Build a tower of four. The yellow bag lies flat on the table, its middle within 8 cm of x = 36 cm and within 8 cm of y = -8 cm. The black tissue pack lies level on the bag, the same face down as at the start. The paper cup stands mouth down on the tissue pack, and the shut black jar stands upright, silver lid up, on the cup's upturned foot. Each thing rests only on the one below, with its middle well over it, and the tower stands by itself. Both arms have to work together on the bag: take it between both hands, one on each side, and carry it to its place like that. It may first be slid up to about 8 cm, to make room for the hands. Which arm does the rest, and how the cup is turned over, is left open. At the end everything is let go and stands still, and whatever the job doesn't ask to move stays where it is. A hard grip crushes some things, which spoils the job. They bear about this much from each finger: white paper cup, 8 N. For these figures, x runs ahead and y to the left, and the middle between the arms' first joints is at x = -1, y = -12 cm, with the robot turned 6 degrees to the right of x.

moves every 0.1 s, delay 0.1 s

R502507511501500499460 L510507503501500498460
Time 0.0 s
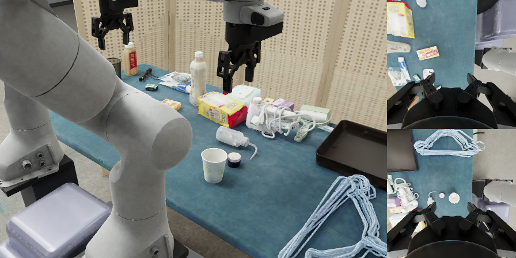C531 R533582446502600498434500425085e452498360 L438584530497600499432497426085e361498443

R503514523502501499460 L519513507502501497460
R504522534503501498460 L529521509503501496460
R503530542503502499460 L535529508502502496460
R501535547503502500460 L539534506501501495460
R499529536502502501460 L530529502499500497460
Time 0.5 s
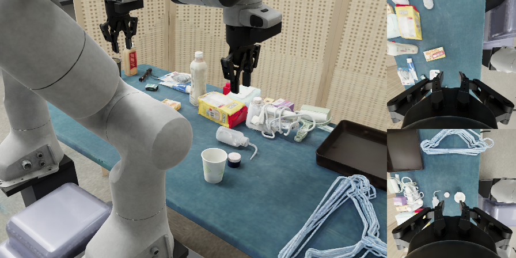C531 R535585454507600502434506425034e455496364 L445587534502600505431505428035e363496446

R499528536502502502473 L530528502499500497473
R500526538503503501488 L532527504500500496488
R502525544505503501500 L537528506501500494500
R500520536503502501500 L529523502500499496500
R500522538503502501500 L530525502500499496500
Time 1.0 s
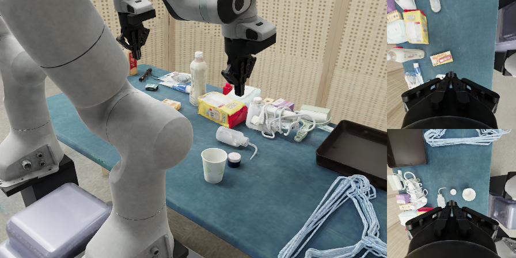C531 R536594467509599505433510426001e463492373 L456595538508599508429511430002e371492454

R501524541503502501500 L532526503500499495499
R502527546504503500499 L538528506501500494499
R501522537503502501499 L529524503500499496499
R501524538503502501499 L530526503499499496499
R503525540503502501499 L534526505500499496499
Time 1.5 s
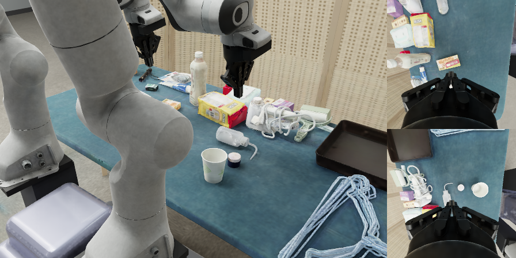C531 R537602479511599510433514428001e471490384 L466602541514598512429518432002e378490462

R504527545504503500499 L539526508500500495499
R502523536502502500499 L532522505499499496499
R503525537502502500499 L534524506499499496499
R505526539502502499499 L536525507500499495499
R507528543503502498499 L540528509501500494499
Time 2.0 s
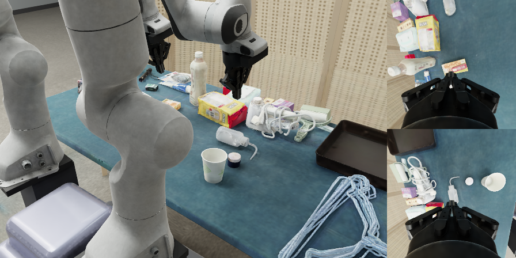C531 R538609491511598514431518430001e479490395 L475609544519597515430524433002e387490470

R505523534 L532524505500499496499
R505525536502501498499 L533526506500499496499
R506525538502501498499 L535525507500499496499
R505525540502501498499 L536525508501500495499
R504523536502501498499 L532523507500500496499
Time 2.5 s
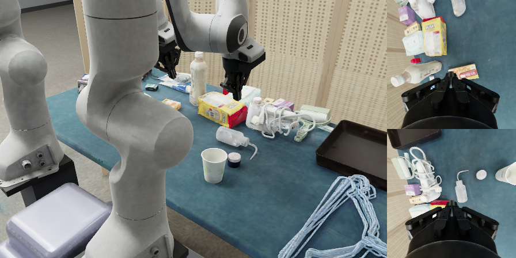C531 R540616503515597517430523432001e487493405 L486616548526595518431531435002e397491479

R503522532 L528522506500500497499
R503519528502501499499 L525520505
R504516524 L522517504500499498499
R504514520 L519514503500499498499
R504512517501501498499 L516513502
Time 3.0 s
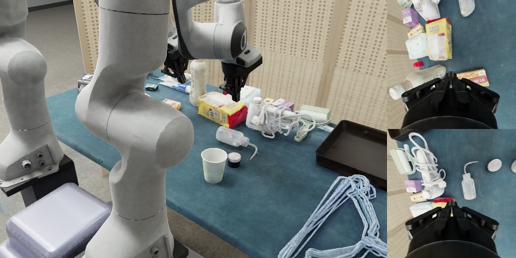C531 R541622513515597520430525433001e493496413 L494621550529594519431535436002e405494486

R504511515 L514512502501500498499
R503511513 L513511502
R503511513501501499499 L512511502
R504511513 L512511502
R504510511 L511510502
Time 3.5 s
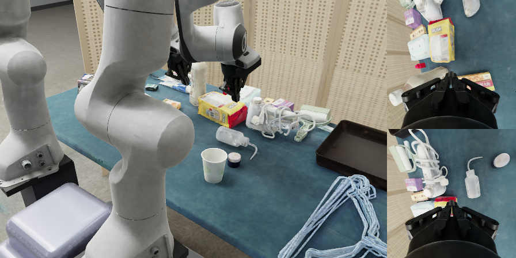C531 R541624517516597520430526434001e496498416 L497623551532593520432537436002e408495488

R504508508 L509509501
R503507506 L507508501
R502506504 L505507501
R502505504 L504507501
R502505504 L503506501
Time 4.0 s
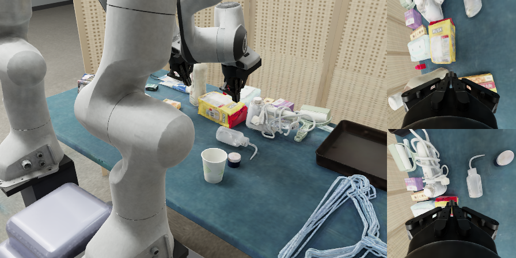C531 R542625518516596521430526434001e497499418 L499624551532593520432537436002e409496489

R502505504 L503506501
R501504503 L502505501
R501502502 L502503501
hold
hold
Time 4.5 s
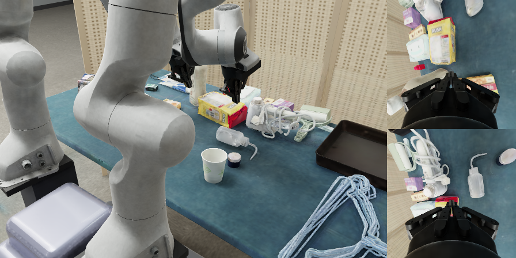C531 R542626519517596521430527434001e497500419 L500626551531593520432537436002e411497491

L499498500
L499498499
R499499498 L498498499
R499499498 L498498499
R499499498 L498498499
R499499498 L498498499
R499499498 L498498499
R502508500502499498499 L501508501500499499499
R504518502503498496499 L504517503500498499499
R506532505505496495499 L508531505500496500499
R506545507506495495499 L511544507500496500499
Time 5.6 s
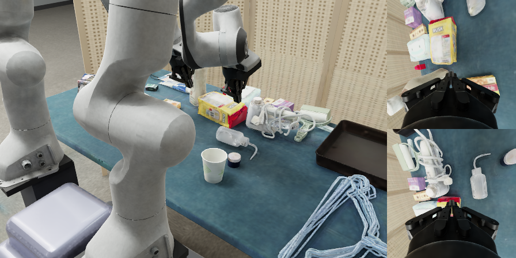C531 R544627520520595523432531434001e498501421 L500627552532592521433537435002e412498492

R507549509505496497499 L515549509500497500499
R508547511503498498499 L517548512
R509537514 L519541514
R511526520 L520532515
R511514524 L523520515
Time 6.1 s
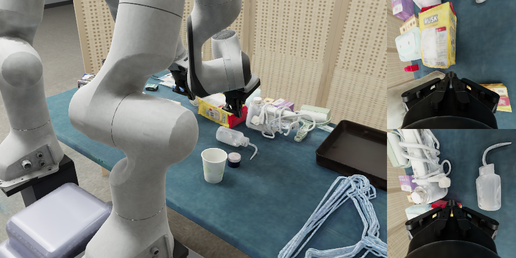C531 R545643522523593528435536433001e501508431 L503641554531593522435537433002e422505498

R510507523 L523511513
R508503520 L522506511
R504503517 L518504507
R501503514 L515505504
R498504513 L512506502
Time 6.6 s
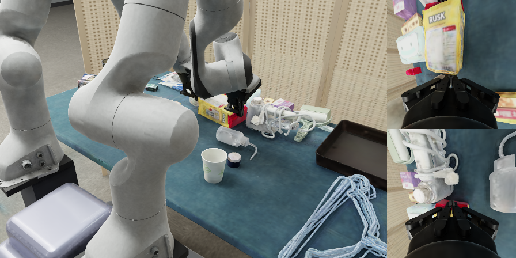C531 R548644528524592530436538433001e503512435 L510644557532592522436539434002e427509500

R496504511 L510506500
R494504511 L510506499
R494504511 L510506498
R494504510 L509506498
R494504510 L509506498
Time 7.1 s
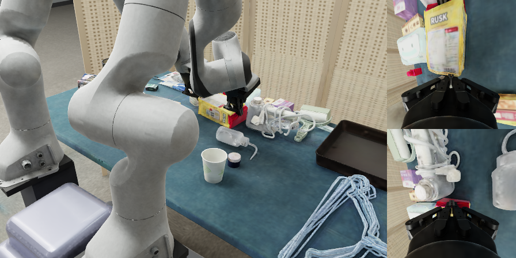C531 R547644530524592529436538433001e502512436 L512644558532592523436538434002e429510500

R494504510 L509506498
R494504510 L508506498
R495504510 L508506498
R495504509 L508506498
R494504509 L508505497
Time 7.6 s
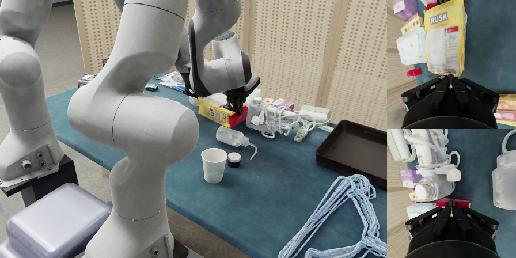C531 R547644530525593528436538433001e502512436 L512644558531592523436538433002e429510500

R494504508 L507504496
R493504507 L506503495
R493504507 L505502495
R493503506 L505502495
R493503506 L504502495
R493503506 L504502495
R493503506 L504502495
R493503506 L504502495
R493503506 L504502495
R493503506 L504502496
R493503506 L504502496
R493503506 L504502496
R493503506 L504502495
R492499505 L503497495
R491494504 L502493494
R488484501 L500483491
R486475499 L497473488
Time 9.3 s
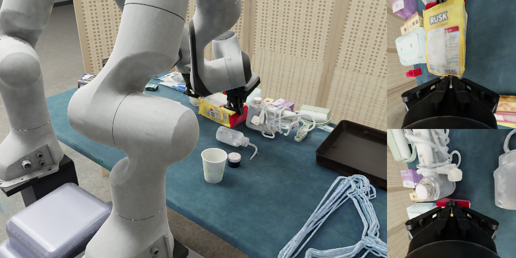C531 R548644531525593528436538433001e502512436 L513645558531593522436537433002e429510500

R482463495 L493461484
R478452490 L490451480
R476450487 L488450477
R474454484502498502499 L486453475
R476466485501497502499 L488465476
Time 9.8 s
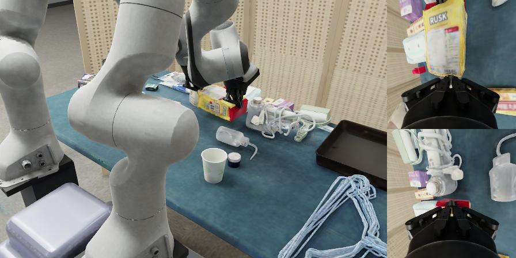C531 R547636530526593527435538434001e500509432 L512636558530593522436537433002e425506497

R479478487501497503499 L491477478
R482487490501497503499 L494486481
R484491492501497503499 L496490484
R485492494501497502499 L498491485
R486491495501498502499 L498490486
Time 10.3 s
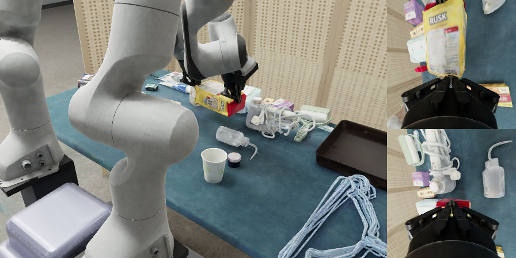C531 R545631528525593527435537434001e498505428 L509631555530593522436537433002e420502493

R486490495502498502499 L499489487
R486490495502498502499 L499489487
R486490495502498502499 L499489487
R486490495502498502499 L499489487
R486490496502498502499 L499489487
R486490496502498502499 L499489487
R486490496502498502499 L499489487
R486490496502498502499 L499489487
R479487489502498502499 L490487482
R472485481502498502499 L482484476
R461484472 L470483468
R453482465 L462482461
R454482467 L463482463
R453484465503499500499 L462484461501502497499
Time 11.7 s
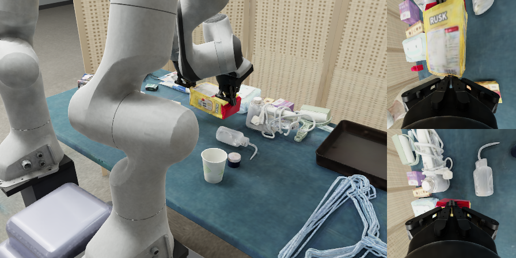C531 R538631523524593526434535433001e496502425 L503631550528593522435535433002e417500491

R453487464503500500499 L462487459501502497499
R458489468503500500499 L467489463501502497499
R458494467503499500499 L466494462500502497499
R457498467504499500499 L465498461500502496499
R462498471504499501499 L469498465501502496499
